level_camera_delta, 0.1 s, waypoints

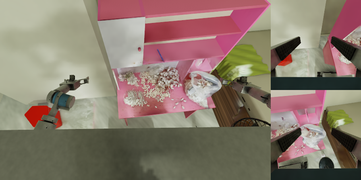R 593 726 445, 13 68 72, 99 -2 -16, 92. L -401 779 503, -2 68 73, 100 0 3, 92. Base. Camera 1163, -2 89 46, 100 2 0

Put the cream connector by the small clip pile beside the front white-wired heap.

R530501477500501500500 L500500500500500500500 B505514516
